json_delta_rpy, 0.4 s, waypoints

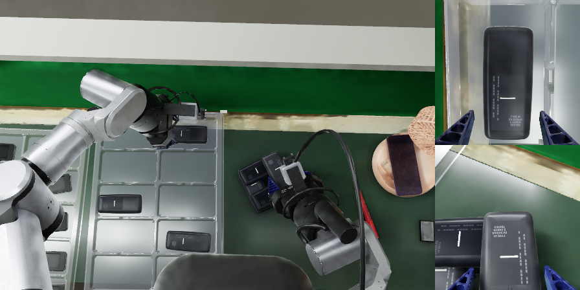R 337 -158 57, 64 34 -69, 47 -88 0, 57. L 444 103 42, 0 -38 -92, -100 -1 0, 57. Camera 154 -9 1125, 23 1 -97, 2 -100 0

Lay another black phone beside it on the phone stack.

{"right": {"position": {"x": -17.8, "y": 22.3, "z": 35.2}, "rotation": {"roll": -0.4, "pitch": 1.7, "yaw": 5.9}}, "left": {"position": {"x": 0.2, "y": -0.1, "z": 0.0}}}
